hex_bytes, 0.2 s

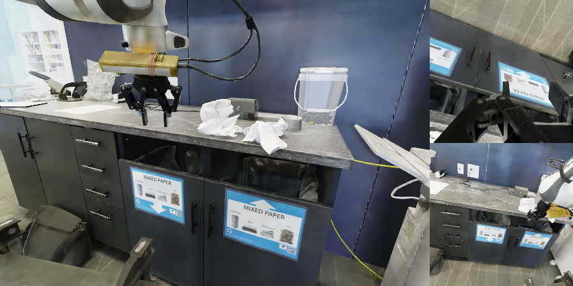R -149 122 528, -4 97 24, -100 -4 1, 50. Camera 226, 1 32 95, 100 -2 0

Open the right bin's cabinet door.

7996CFA4184B74A83F6E3
